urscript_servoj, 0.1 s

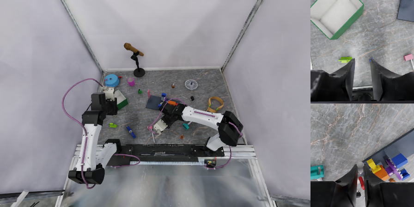R joints 57 88 61 -45 -4 -78, 194 -40 103, 10 31 -94, 68 67 30, 11. L joints -1 47 59 -57 3 4, 215 294 237, 70 -6 -71, -10 -100 -1, 27. Camera -173 0 971, 50 5 -87, 1 -100 -5
servoj([0.9922, 1.5294, 1.0638, -0.7811, -0.0741, -1.3609]) # right
rq_move(222) # right
servoj([-0.0108, 0.8154, 1.0276, -0.9989, 0.0502, 0.0669]) # left
rq_move(174) # left

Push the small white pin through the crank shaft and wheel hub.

servoj([0.9081, 1.4804, 1.0331, -0.6836, -0.1977, -1.2011]) # right
rq_move(255) # right
rq_move(172) # left
